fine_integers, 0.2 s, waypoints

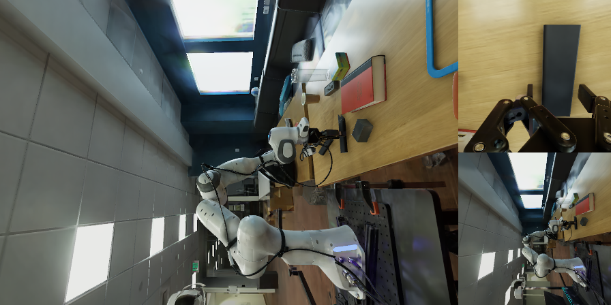R 460 236 19, -1 0 -100, 5 100 0, 66. Camera 193 -828 516, 18 98 4, 0 4 -100
45983,23596,1879,-806,-31273,48,6584

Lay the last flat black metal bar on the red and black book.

46357,23701,1642,-737,-31352,20,6572
